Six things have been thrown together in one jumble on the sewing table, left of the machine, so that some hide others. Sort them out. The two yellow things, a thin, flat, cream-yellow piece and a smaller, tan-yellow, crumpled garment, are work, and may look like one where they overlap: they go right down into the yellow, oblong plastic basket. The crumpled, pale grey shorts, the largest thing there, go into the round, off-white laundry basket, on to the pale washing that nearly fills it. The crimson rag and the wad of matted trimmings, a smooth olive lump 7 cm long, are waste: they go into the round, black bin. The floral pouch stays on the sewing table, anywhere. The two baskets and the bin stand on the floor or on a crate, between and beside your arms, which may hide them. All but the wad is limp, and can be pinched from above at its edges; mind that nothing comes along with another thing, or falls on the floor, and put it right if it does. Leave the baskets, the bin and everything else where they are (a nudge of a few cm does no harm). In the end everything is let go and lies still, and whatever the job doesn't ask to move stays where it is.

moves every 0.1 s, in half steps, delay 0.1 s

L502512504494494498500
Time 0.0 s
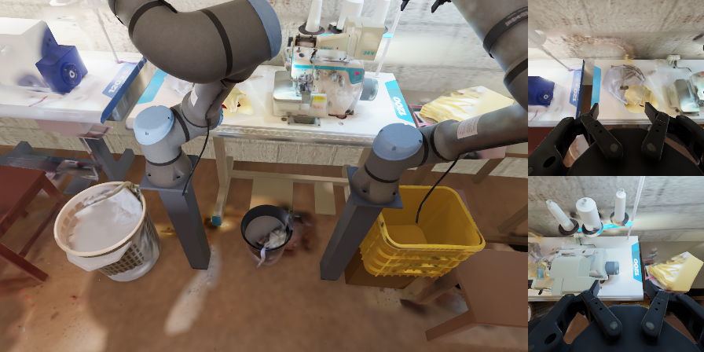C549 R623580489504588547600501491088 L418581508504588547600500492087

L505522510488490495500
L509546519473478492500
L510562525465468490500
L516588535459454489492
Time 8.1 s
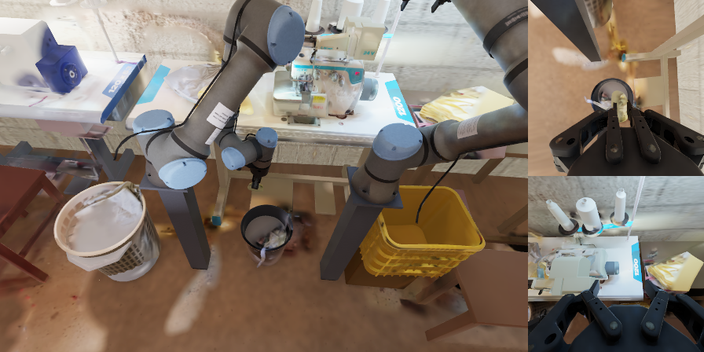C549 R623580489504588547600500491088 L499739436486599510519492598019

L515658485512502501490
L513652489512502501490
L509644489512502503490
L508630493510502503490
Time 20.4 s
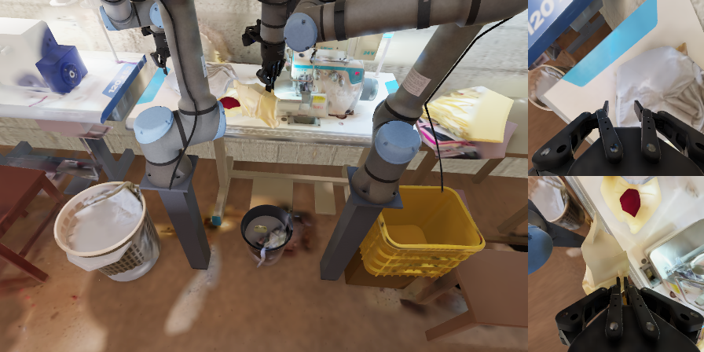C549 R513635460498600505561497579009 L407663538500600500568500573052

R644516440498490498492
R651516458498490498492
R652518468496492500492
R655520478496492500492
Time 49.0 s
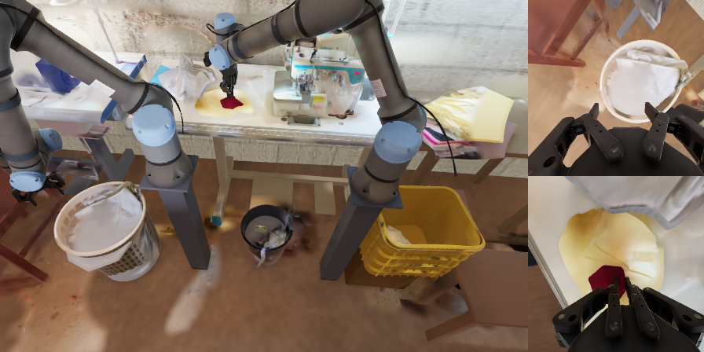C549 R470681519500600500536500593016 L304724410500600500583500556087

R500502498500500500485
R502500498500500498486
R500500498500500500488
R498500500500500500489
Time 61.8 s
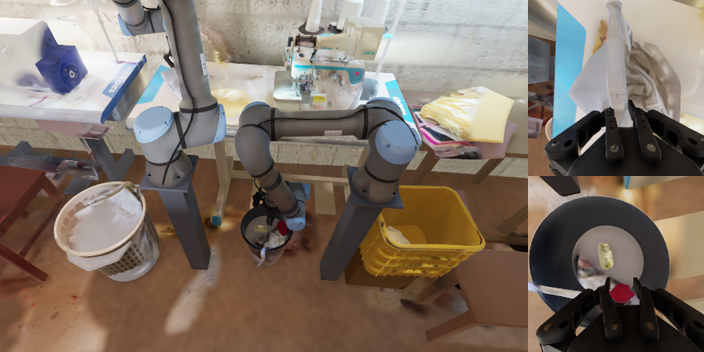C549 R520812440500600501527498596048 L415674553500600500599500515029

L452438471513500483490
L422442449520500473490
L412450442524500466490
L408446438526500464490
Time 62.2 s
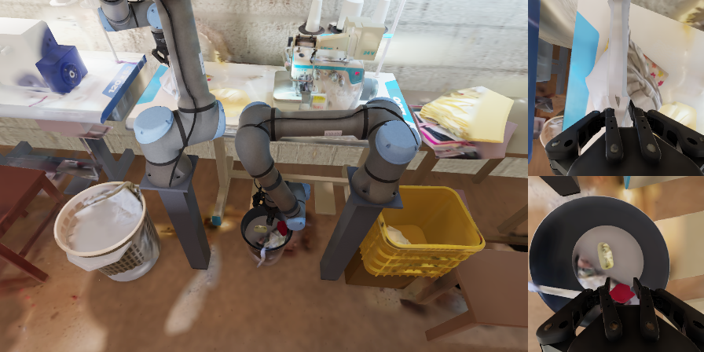C549 R520812440500600501527498596048 L406664547512599508598487515028

L410438440526500466490
L441412460522498472490
L471394480518498477490
L519386515513500485490
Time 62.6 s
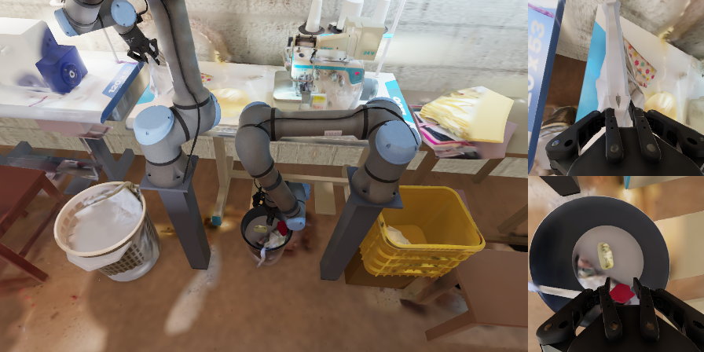C549 R520812440500600501527498596048 L392649537534591523592463511028

L544392533511500491490
L565408546508500493490
L563418544508498493490
L548442533506500496490
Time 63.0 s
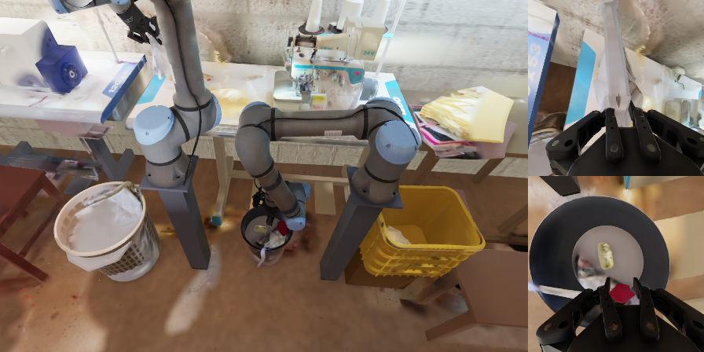C549 R520812440500600501527498596048 L400634543538588528590458509028

L534456524
L515478511
L506488506
L502496502
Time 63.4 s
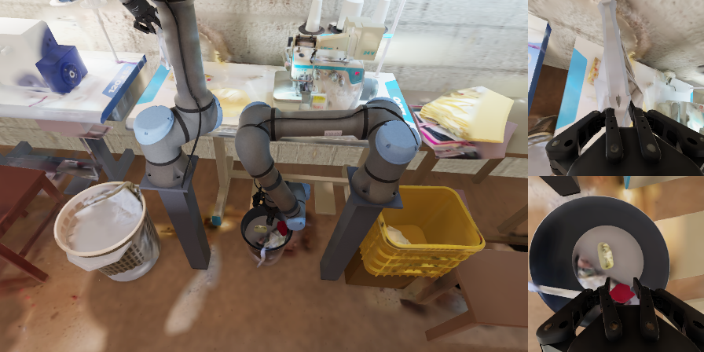C549 R520812440500600501527498596048 L405627547539587530590456508028

L500496502
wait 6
L491500483500498500490
L482500467496496502490
L465502430492494505490
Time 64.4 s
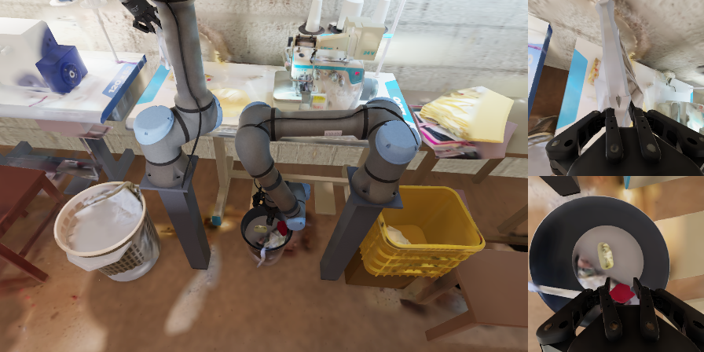C549 R520812440500600501527498596048 L404627545539587530590457509027

L454502407486492507490
L440502378485488511490
L433504366483486513490
L430504358483486513490
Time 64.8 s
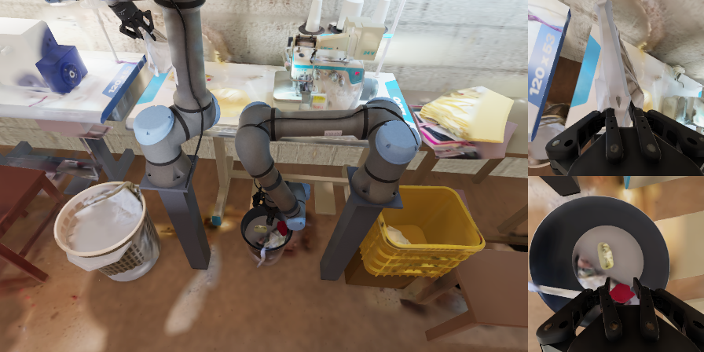C549 R520812440500600501527498596048 L395627528532591526591463517027

L432504358481486513490
L434506358481486513490
L436510356483484513490
R500482500 L436514356485484511490
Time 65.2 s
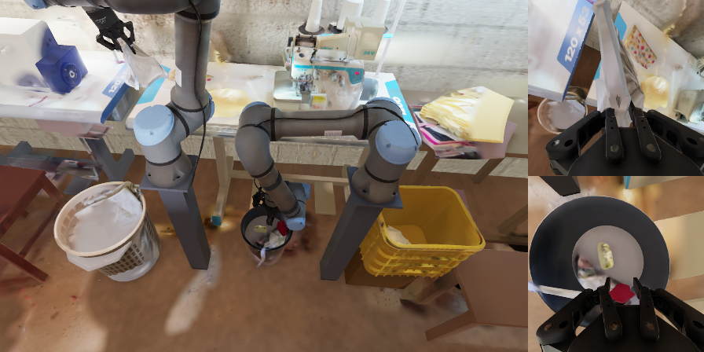C549 R520812440500600501527498596048 L381627499521596516592475531027

R500464500 L438518356485482511490
R492422501 L438526358487484509490
R484396499 L438532360489482509490
R470366496 L439544362489484509490
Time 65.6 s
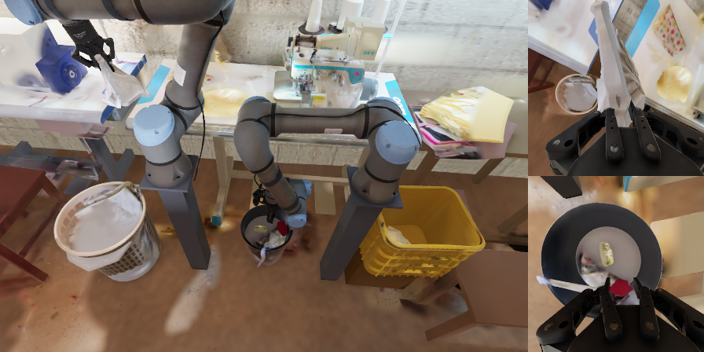C549 R520801440501600501528498596048 L369631472513599510589484543027

R459356493500496502500 L439552366489482509490
R453348493 L441568372490484507490
R453348493502496500500 L442578378494484504490
R455348493502496500500 L445598393494488504490
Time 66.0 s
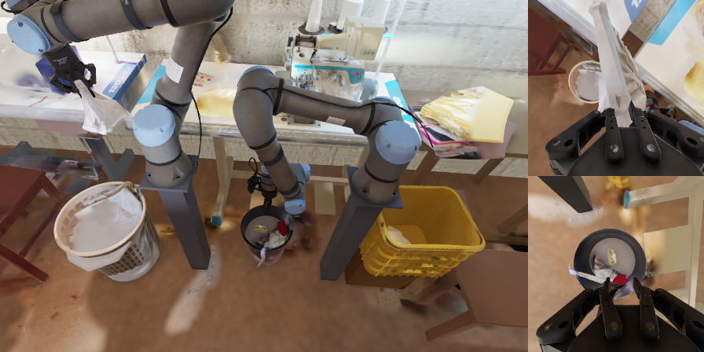C549 R513774439500600502526498597048 L358642448507600506584491553027

R453348493 L446610407494490504490
R456348497502496500500 L451628431494494502490
R454348497 L454638447496496502490
R456346501 L462648467
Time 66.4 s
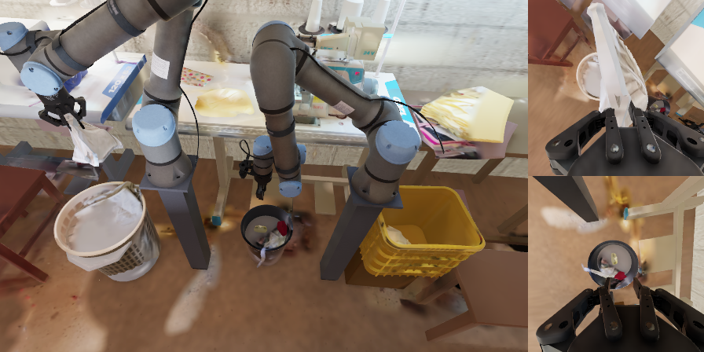C549 R505746438501600503524497597048 L347664434504600503582496557027

R456348503502498502500 L466650474498500502490
R456346507 L469654484
R457348509 L471654488498502502490
R455348515 L474656494498504500490
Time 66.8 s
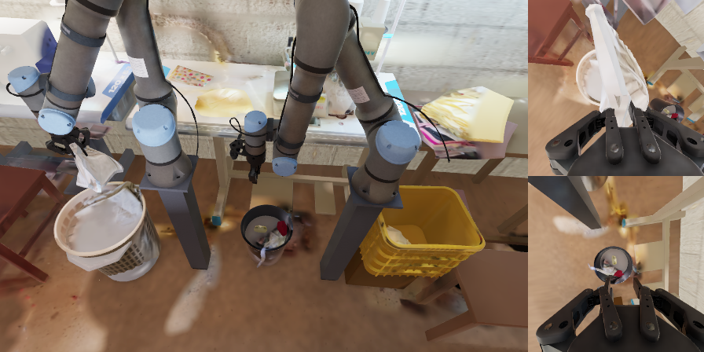C549 R498718439501600504523496597048 L340692431502600502582498557027

R453348519502500500500 L476654494
R454352535 L478654495498504498490
R453356547 L478652495
R455372577 L478644493498504500490
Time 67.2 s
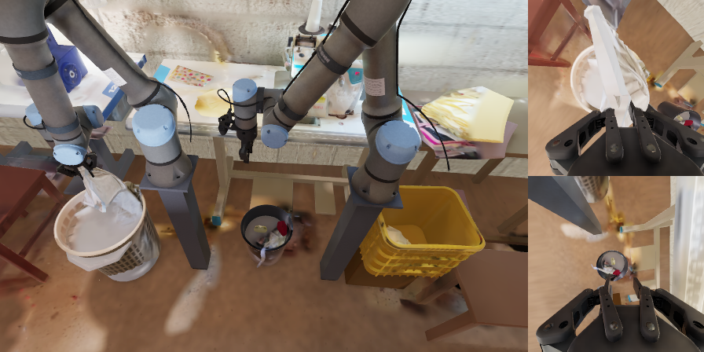C549 R491694443502600505523495597048 L336717430501600501583499555027

R454384593 L475634490
R458412619502498502500 L467614480500504500490
R461430631 L458602471
R466452647 L454588469
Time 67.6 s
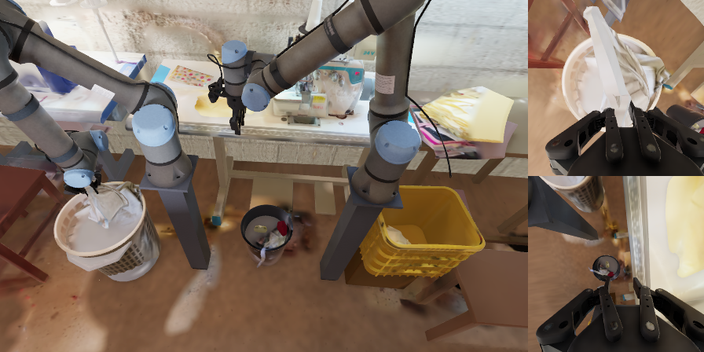C549 R482673465501600505522494597048 L328742426501600500584499553027

R470464650 L458584473
R474474652500498502500 L466576478500502500490
R476478652 L475574482
R480482652500498504500 L483570487
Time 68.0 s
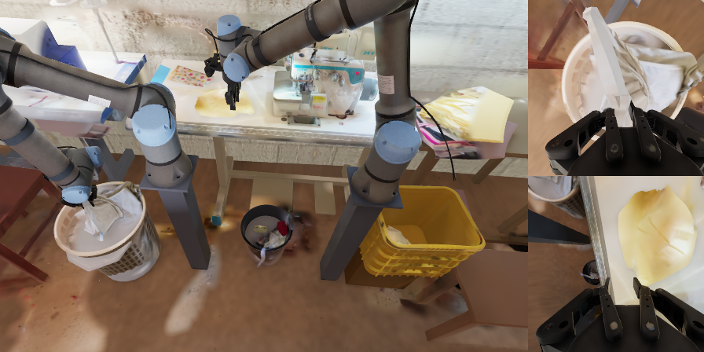C549 R477668489500600506522494597048 L321755422500600500585499553027

R482484654502498504500 L487568491
R484486653502498506500 L498566496500502498471
R484486653502498506500 L500568496500502498471
R500500500500500500500 L500500500500500500469
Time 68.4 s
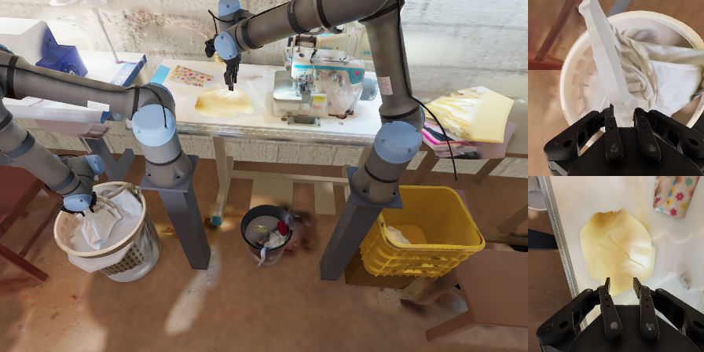C549 R474665518497600507521494598048 L318763420499600500585501553030

R500500500500500500500 L500500500500500500470
R501498486 L508456503500498498460
R493492547 L516466505500498496463
L504494502500500500464
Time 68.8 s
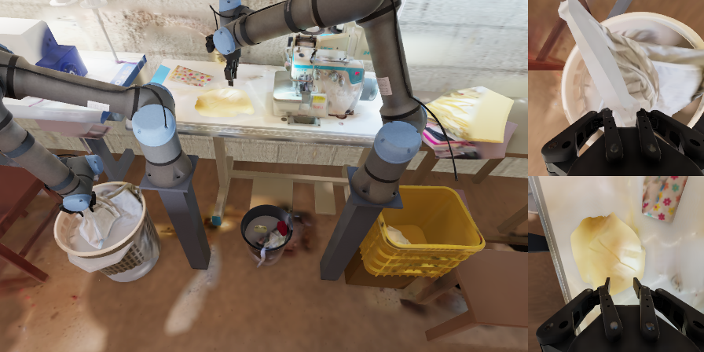C549 R474665522496600507521494598048 L317762420499600500585501553035

L504500502500500500465
L502500500500500500465
hold
hold
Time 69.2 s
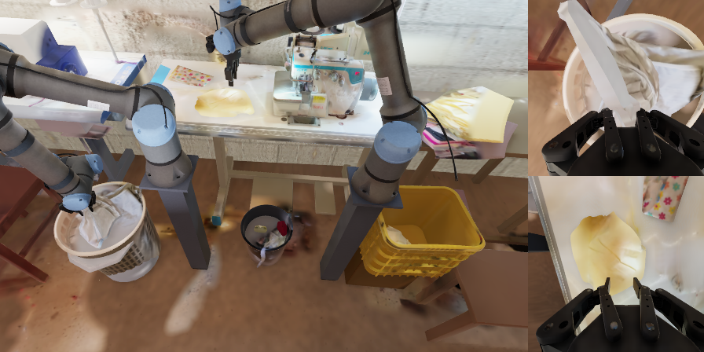C549 R474665522497600507521494598048 L317761420499600500585501553034

hold
hold
R499498512 L509486507506500494490
R498498524 L515470513511500487490
R497496550500500502500 L526458528523500478490
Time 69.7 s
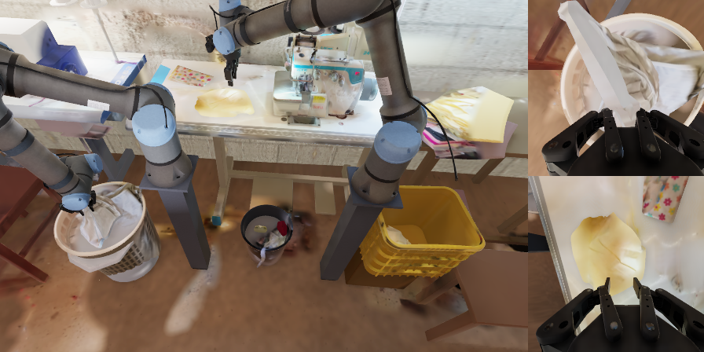C549 R473664522496600507520494598048 L319760421501600502585498553034

R496496566502498504500 L535460538528500472490
R497496576 L545480549536500468490
R497498574502498504500 L546496553536500466490
R498498560 L550510557538500465490
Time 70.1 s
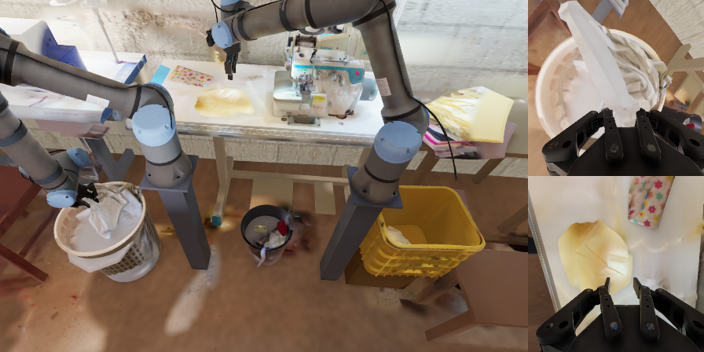C549 R472663534494600508520493598048 L326755428520596520582473550034

R499498544 L552512559538500465490
R501500520 L545512549532500472490
R503502510 L537510540526500476490
L519506521513500487490
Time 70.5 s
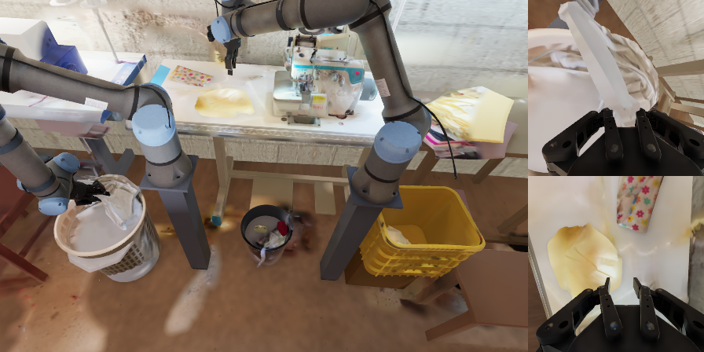C549 R472663541493599508519493598048 L334756438538583540574446541034

L509502507506500496490
hold
hold
hold
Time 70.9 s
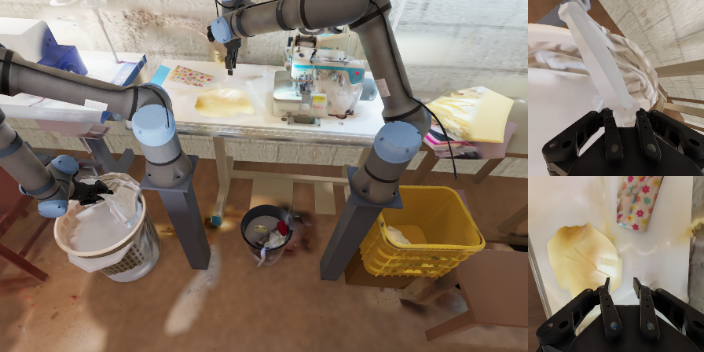C549 R472663541493599508519493598048 L336757440541580544572442539034

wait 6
L491512493510498499490
L485522485520496501490
L478526477524494498490
L478520473522496495490
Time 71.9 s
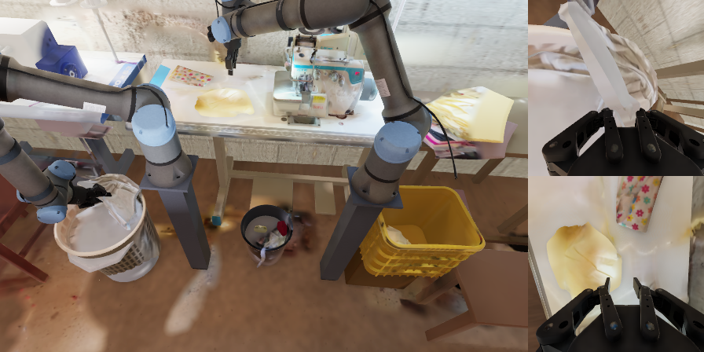C549 R472663541493599508520493598048 L334759438540577550571439535034

L474518470515498491490
L476516470513500491490
L478518473511500491490
L480518475511500491490
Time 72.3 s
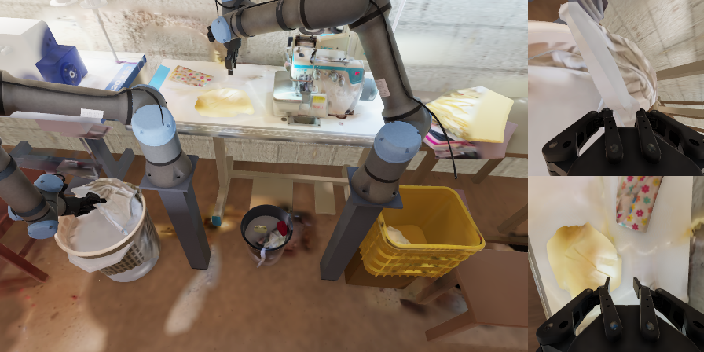C549 R472663541493599508520493598048 L329762432543569558568433530034

L480522477511500491490
L482522477509500491490
L482522477510500493490
L486522477508500493490
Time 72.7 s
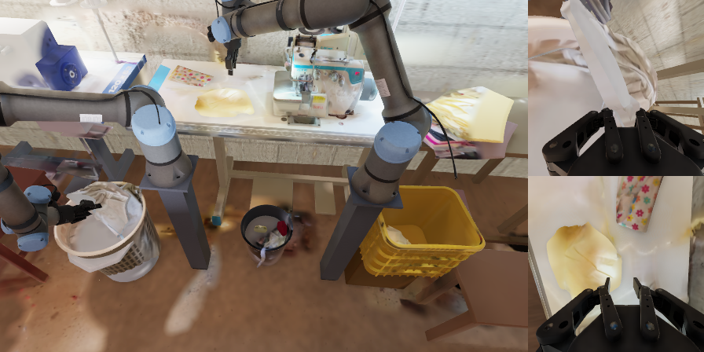C549 R472663541493599508520493598048 L324766427546563563564428525034

L495516486506500496540
L504510496502500496540
L506502504500500498540
L504502504500500498540
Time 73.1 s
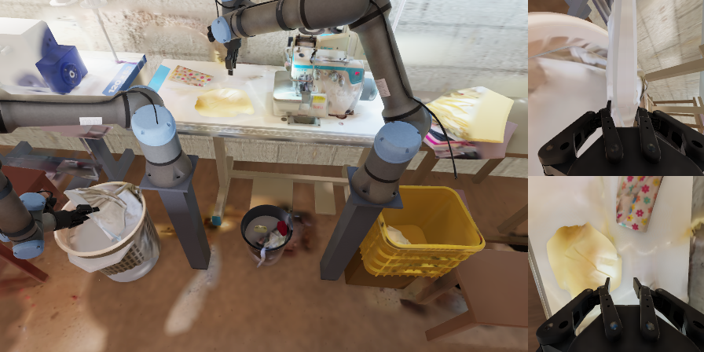C549 R472663541493599508520493598048 L323767425547561564563426523048

L504502504502500500527
L502502502502500500514
hold
hold
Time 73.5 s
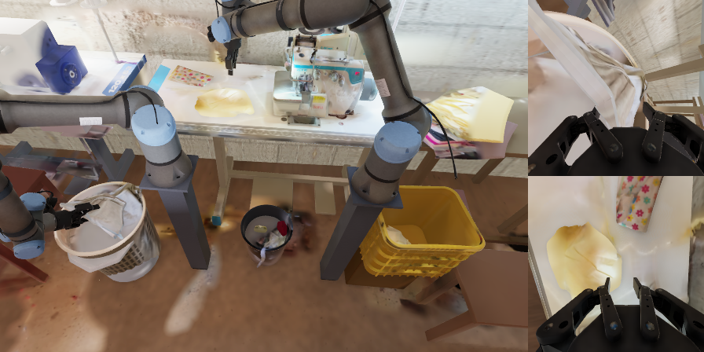C549 R472663541493599508520493598048 L324767425547560564563426523082

hold
hold
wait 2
R498516500 L491490489
R498532502 L482482477
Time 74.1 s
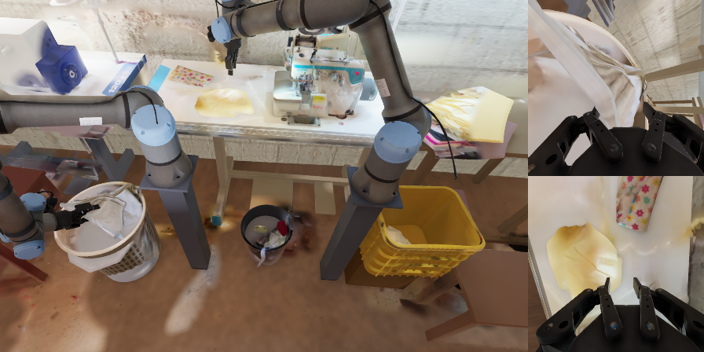C549 R472664541493599508520493598048 L324767425547560565563426523082

R496564504 L471470462
R496584506 L467466456
R496586506 L465454452494500504505
R496574504 L465448454488500507505
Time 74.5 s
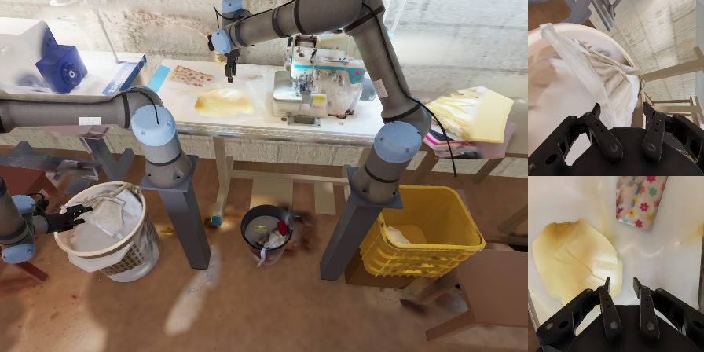C549 R471677543493599508520493598048 L318762418547560564563426523082

R498552502 L472422464473500520505
R498536500 L478406471462500529500
R500518500500500500460 L485392481454502535500
R502510498500500500460 L485396483454502533500
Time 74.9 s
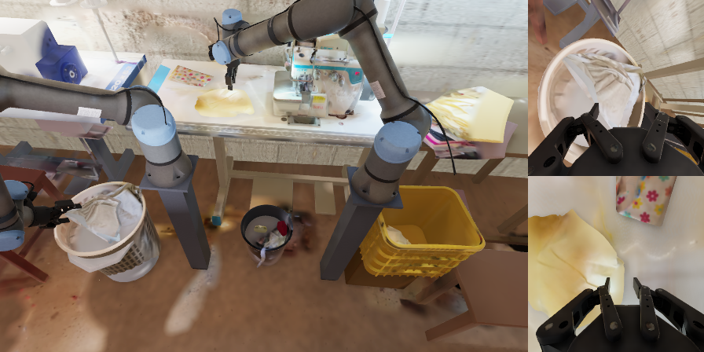C549 R470684543493599509520493598048 L315748413538576553572439535087

R502504498500500500460 L489420489464500527500
R502502498500500500470 L491442491475500518500
R500500500500500500486 L496474496489500509500
R500500500500500500491 L498486498494500504500
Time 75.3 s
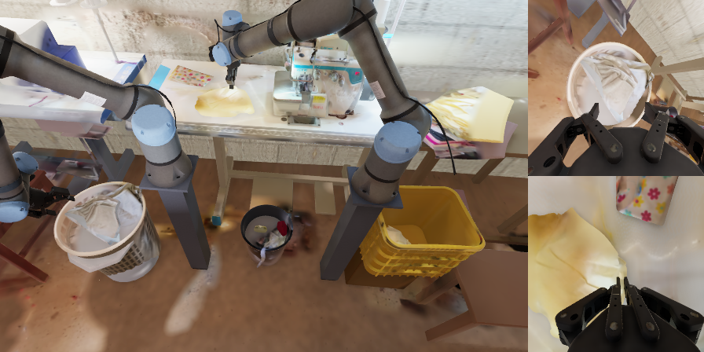C549 R470684543493599509520493598009 L313734410526590535580460545087

R500500500500500500491
R500498500500500500491
hold
hold
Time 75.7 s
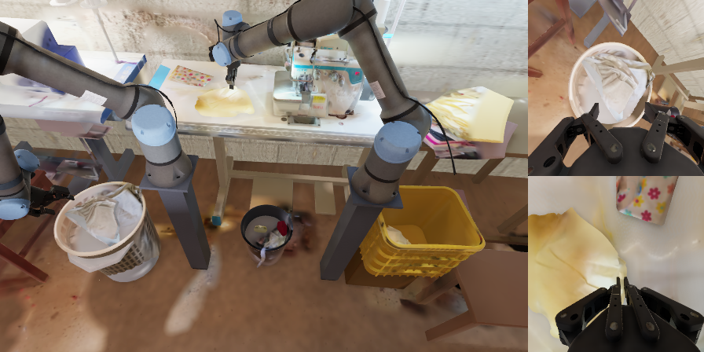C549 R471685543493599509520493598009 L313734410525591534580461546087

hold
hold
hold
hold
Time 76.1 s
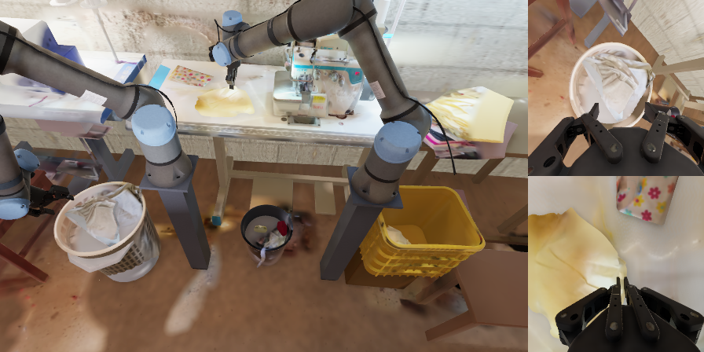C549 R471685543493599508520493598009 L313734410525591534580461546087

hold
R500482500
R500464500
R500428500
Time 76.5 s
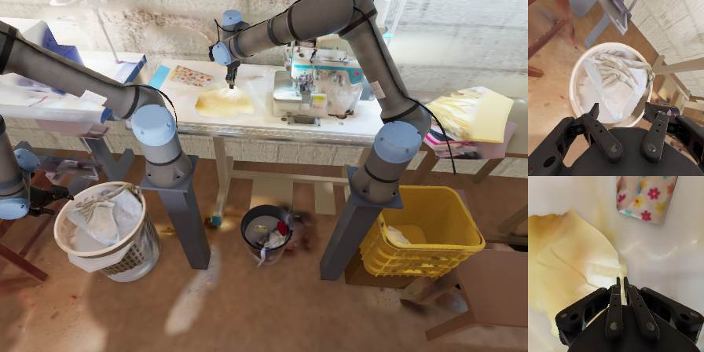C549 R471682543493599508520493598009 L313734410525591534580461546087

R500404500498500498491
R500376500496500496491
R500366500494500496491
R497364490
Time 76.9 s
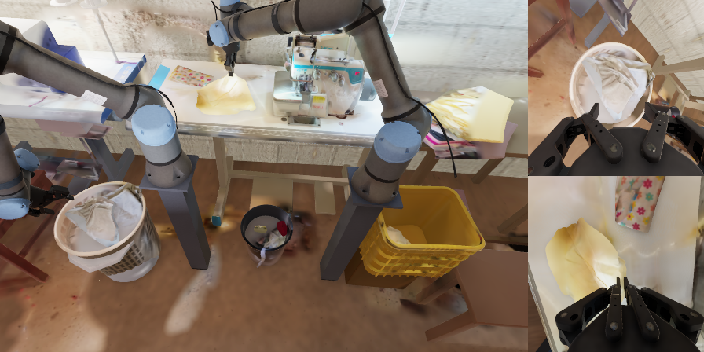C549 R471665543495600507519495598009 L313734410525591534580461546087

R497368478496500498491
R491388462
R489404453
R489426449
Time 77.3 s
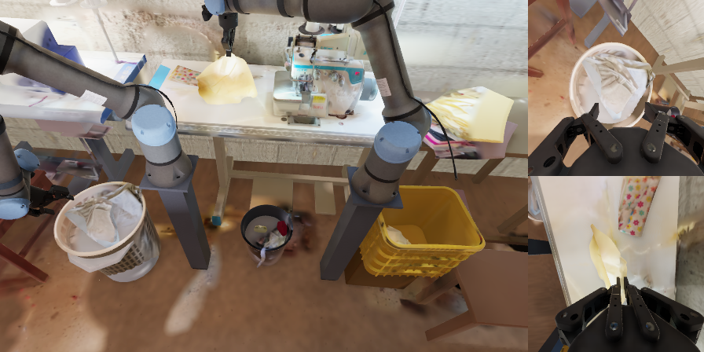C549 R470640537496600504520497598009 L313734410525591534580461546087

R489432453
R489438457
R489436459
R492432464
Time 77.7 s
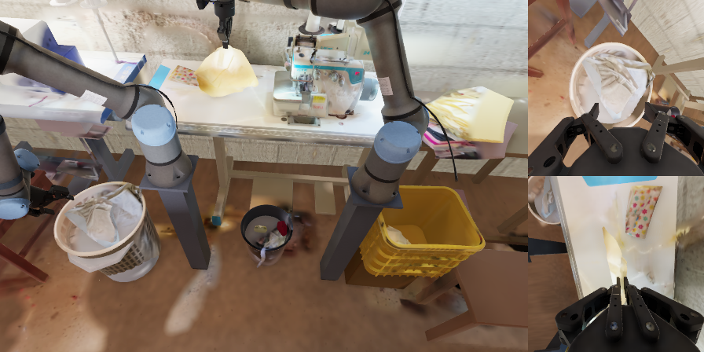C549 R468630530496600504520497598009 L313734410525591534580461546087

R492430468
R495440480
R497452486
R500474496
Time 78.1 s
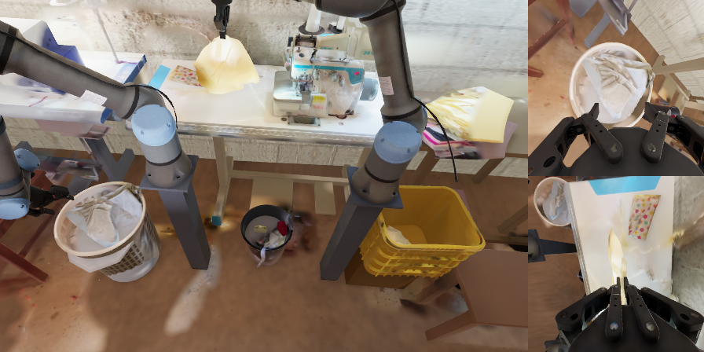C549 R467618525496600504519497598009 L313734410525591534580461546087

R500488496
hold
hold
hold
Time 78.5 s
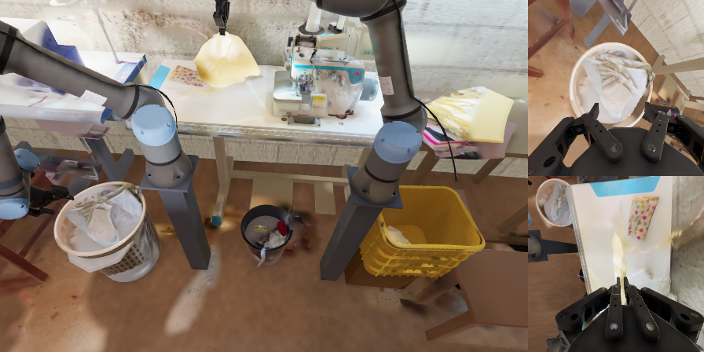C549 R467616525496600504520497598009 L313734410525591534580461546087

hold
hold
hold
hold
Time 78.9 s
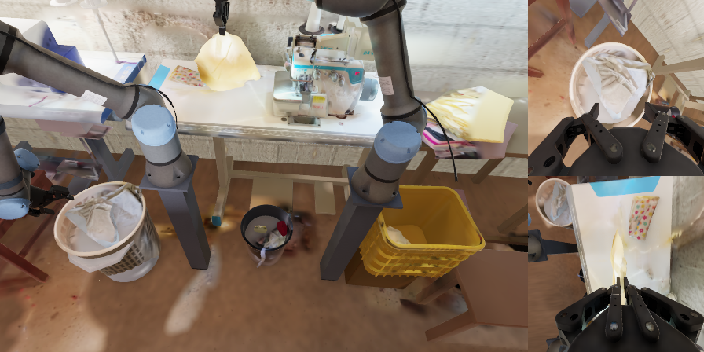C549 R467616524496600504519497598009 L313734410525591534580461546087

hold
hold
hold
hold
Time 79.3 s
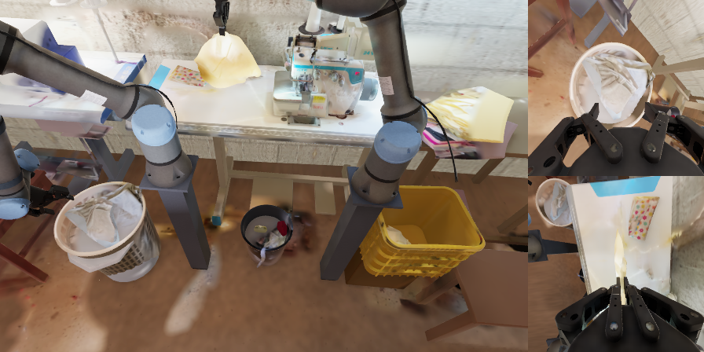C549 R467616524496600504519497598009 L313734410525591534580461546087

hold
hold
hold
hold
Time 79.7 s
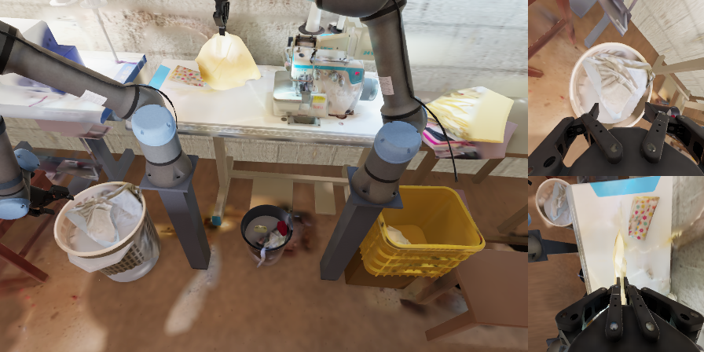C549 R467616524496600504519497598009 L313734410525591534580461546087

hold
hold
hold
hold
